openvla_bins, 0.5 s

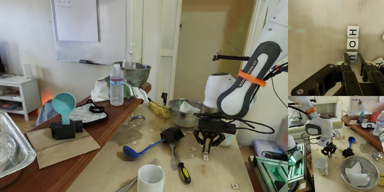R 279 240 819, -4 94 33, -96 -13 24, 17. Camera 514, 4 -94 -34

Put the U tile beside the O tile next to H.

127 129 126 128 128 128 23
